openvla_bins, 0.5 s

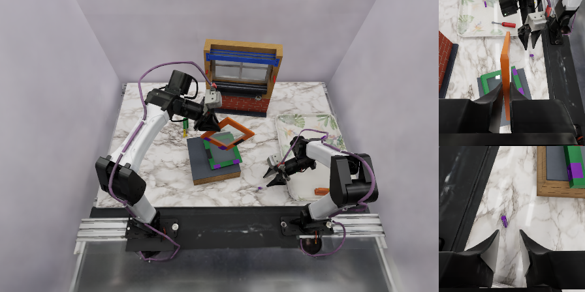R 198 142 945, -84 44 31, -27 -84 47, 32. L -4 -68 803, 89 26 37, -1 84 -55, 10. Camera 949, 0 -50 -87

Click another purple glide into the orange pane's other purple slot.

130 136 134 127 126 126 97 128 128 128 128 128 128 0
